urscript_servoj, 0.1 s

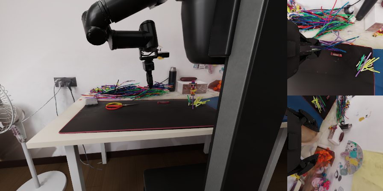R joints 32 -9 -59 -140 -1 42 77, 274 -446 238, 75 29 -59, 39 -92 4, 92. L joints -10 66 -47 -151 -31 75 -66, 278 225 113, 17 -13 -98, -98 -7 -16, 9. Camera -512 370 291, 95 -12 -29, -13 -99 0
servoj([0.5537, -0.1491, -1.0356, -2.4436, -0.0144, 0.7414, 1.3423]) # right
rq_move(0) # right
servoj([-0.1673, 1.1530, -0.8272, -2.6367, -0.5414, 1.3152, -1.1543]) # left
rq_move(230) # left

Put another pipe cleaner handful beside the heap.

servoj([-0.6264, 0.8659, -1.3271, -2.3405, -1.1487, 1.5610, -1.6122]) # left
rq_move(255) # left
